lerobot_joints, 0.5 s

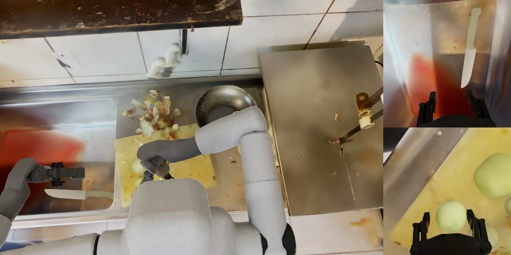R joints 95 -1 -117 -98 28 42 57, 243 51 314, -7 -8 -99, 64 76 -10, 67. L joints -75 98 107 -106 2 10 -48, 299 477 283, 20 0 -98, -98 0 -20, 55. Camera 12 -29 1476, 36 -2 -93, -6 -100 0
{"right_j1.pos": 95.0, "right_j2.pos": -1.5, "right_j3.pos": -117.2, "right_j4.pos": -98.3, "right_j5.pos": 27.8, "right_j6.pos": 41.6, "right_j7.pos": 57.2, "right_grip.pos": 93, "left_j1.pos": -75.2, "left_j2.pos": 97.6, "left_j3.pos": 106.7, "left_j4.pos": -106.3, "left_j5.pos": 1.9, "left_j6.pos": 9.7, "left_j7.pos": -47.5, "left_grip.pos": 76}

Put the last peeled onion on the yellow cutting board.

{"right_j1.pos": 99.5, "right_j2.pos": -0.4, "right_j3.pos": -114.2, "right_j4.pos": -99.9, "right_j5.pos": 29.5, "right_j6.pos": 41.8, "right_j7.pos": 60.7, "right_grip.pos": 99, "left_j1.pos": -75.2, "left_j2.pos": 97.6, "left_j3.pos": 106.7, "left_j4.pos": -106.3, "left_j5.pos": 1.9, "left_j6.pos": 9.7, "left_j7.pos": -47.5, "left_grip.pos": 76}
